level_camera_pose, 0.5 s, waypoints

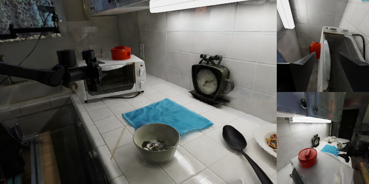R -182 197 806, 61 9 79, 3 99 -14, 50. Camera 400, -3 38 93, 100 7 0
R455549451561509579503599486050

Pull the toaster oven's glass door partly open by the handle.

R458552468561508579504599487032
